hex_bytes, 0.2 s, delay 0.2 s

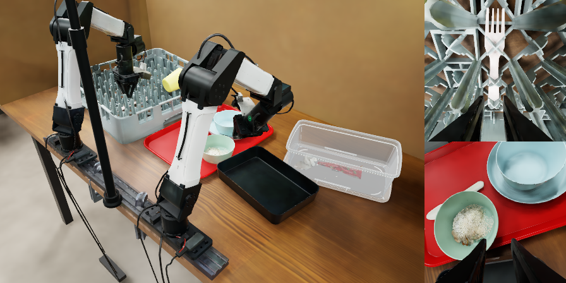R 87 619 908, -37 81 46, 89 15 44, 32. L -336 634 1222, -5 100 -6, 67 -2 -75, 24. Camera 711, 0 58 82, 100 0 0

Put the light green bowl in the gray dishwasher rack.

800800800800800800AAB7F57FC804800800800C17
